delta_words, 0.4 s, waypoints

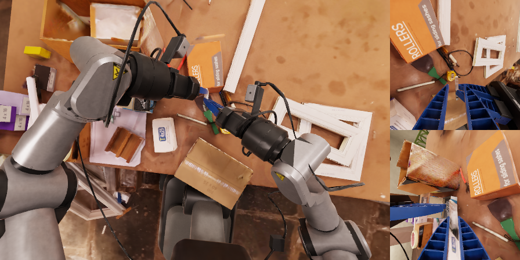R 39 522 72, -63 54 55, 65 76 -1, 14. L 16 504 98, 65 76 -1, 74 -65 -17, 25. Camera 728, 0 100 -3, 100 0 0

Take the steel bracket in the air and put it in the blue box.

R right 0 tipaway 0 close 14 L right 18 down 21 near 1 tipaway 0 close 25
